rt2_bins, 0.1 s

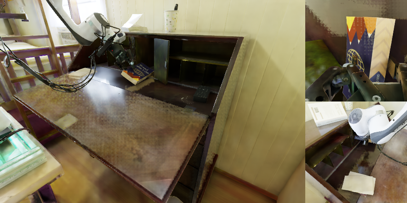R 625 -107 53, 6 -65 -76, -11 75 -65, 50. Camera -6 -693 294, 73 50 -47, 56 -83 0

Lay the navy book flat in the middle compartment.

0 128 131 125 128 128 128 114
